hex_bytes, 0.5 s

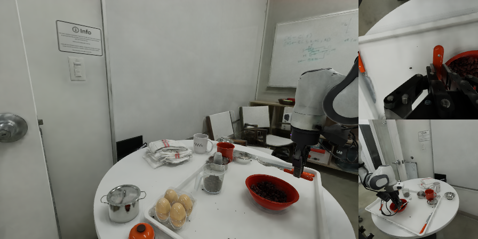R 421 315 542, 5 100 3, -72 6 -69, 15. Camera 424, 1 24 97, 100 -3 0

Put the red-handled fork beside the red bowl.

8A6B777C383980375BFEA
